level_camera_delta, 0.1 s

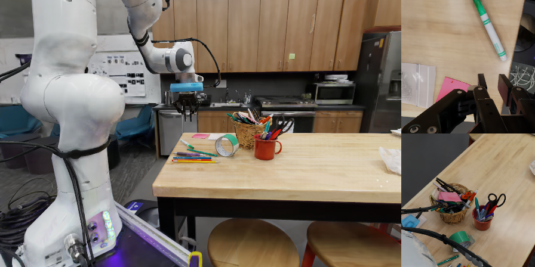R -63 201 975, 3 100 4, -100 2 1, 23. Camera 317, -1 27 96, 100 2 0

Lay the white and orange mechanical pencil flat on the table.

R534459469514559506501
